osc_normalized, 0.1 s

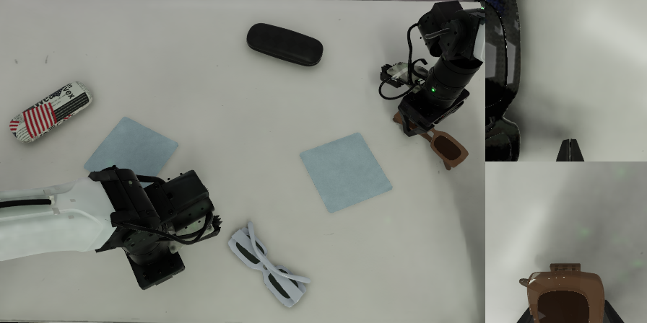R 429 -334 20, -2 0 -100, 60 -80 -1, 46. L 169 131 21, -1 1 -100, -88 -47 0, 0. Camera 2 -2 712, 45 0 -89, 0 -100 0

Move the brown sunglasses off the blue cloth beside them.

[0.000, 0.000, 0.000, 0.000, 0.000, 0.000, 0.10, 0.001, -0.002, 0.020, 0.000, 0.000, 0.000, 1.00]
